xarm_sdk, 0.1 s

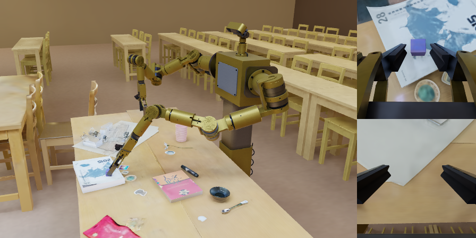R 416 -477 100, -4 -2 -100, -1 -100 2, 91. L 750 175 57, 54 -20 -82, -35 -94 0, 47. Camera 936 1678 867, -32 -88 -34, -94 34 0
right.set_servo_cartesian([415.8, -477.1, 100.3, 178.6, 2.1, -0.7])
right.set_gripper_position(850)
left.set_servo_cartesian([750.1, 175.2, 57.0, -180.0, -35.2, -20.3])
left.set_gripper_position(443)

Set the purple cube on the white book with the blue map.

left.set_gripper_position(465)
